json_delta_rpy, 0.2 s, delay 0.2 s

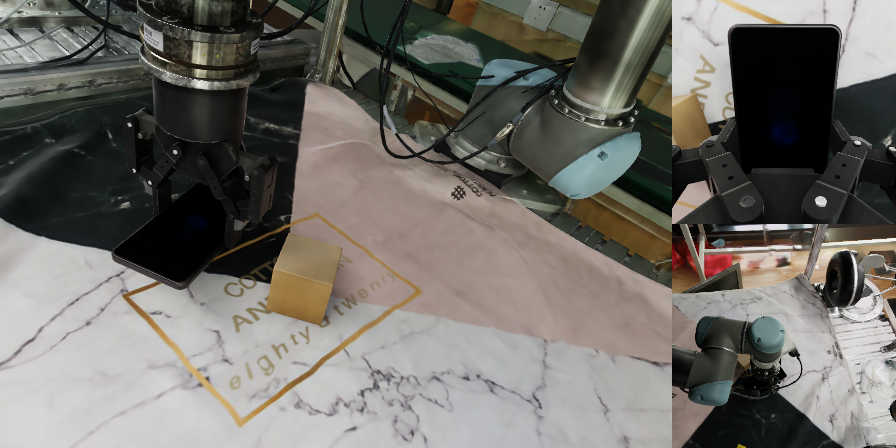R 542 -56 57, -1 1 -100, 41 -91 -1, 76. Camera 757 252 370, -66 -45 -60, -68 70 22

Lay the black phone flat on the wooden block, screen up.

{"arm": {"position": {"x": -20.7, "y": 36.1, "z": 7.1}, "grip": 0.41}}
